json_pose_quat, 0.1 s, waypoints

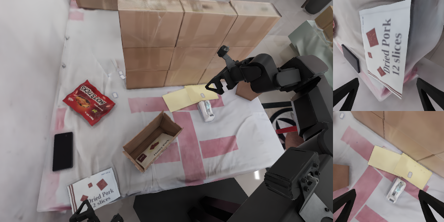R 481 -222 272, 46 9 -88, 20 -98 0, 99. L 346 404 42, 66 -12 -74, -73 12 -67, 89. Base. Camera 337 208 711, 27 -37 -89, -56 -81 17
{"right": {"position": [0.481, -0.222, 0.272], "rotation": [0.026, -0.966, -0.095, -0.239], "gripper": 0.099}, "left": {"position": [0.346, 0.404, 0.042], "rotation": [0.233, -0.601, 0.712, -0.277], "gripper": 0.089}, "base": [0.000, 0.000, 0.000]}

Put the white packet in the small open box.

{"right": {"position": [0.481, -0.222, 0.271], "rotation": [0.028, -0.967, -0.089, -0.236]}, "left": {"position": [0.340, 0.408, 0.034], "rotation": [0.275, -0.588, 0.689, -0.322], "gripper": 0.091}, "base": [0.000, 0.000, 0.001]}
